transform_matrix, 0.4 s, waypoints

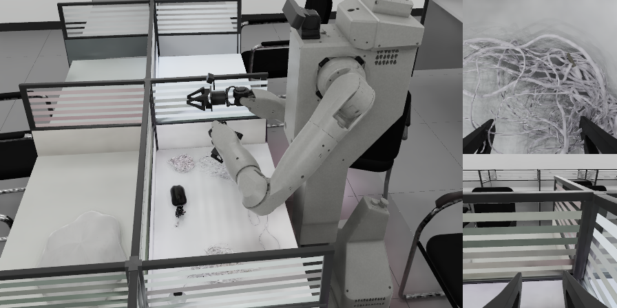R 497 -247 306, 100 -4 -4, -4 -100 -1, 36. L 344 -166 38, -22 -26 -94, -77 63 0, 75. Camera 499 1588 1290, -8 -82 -56, -100 9 0
right matrix: 0.035 -0.045 0.998 0.497 -0.007 -0.999 -0.045 -0.247 0.999 -0.006 -0.035 0.306; gripper: 0.036
left matrix: -0.593 -0.774 -0.220 0.344 -0.728 0.633 -0.263 -0.166 0.343 0.004 -0.939 0.038; gripper: 0.075

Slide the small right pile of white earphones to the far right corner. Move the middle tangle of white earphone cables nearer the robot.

right matrix: 0.029 -0.042 0.999 0.497 -0.006 -0.999 -0.042 -0.247 1.000 -0.005 -0.029 0.306; gripper: 0.035
left matrix: -0.591 -0.776 -0.221 0.344 -0.731 0.631 -0.261 -0.166 0.342 0.007 -0.940 0.050; gripper: 0.083
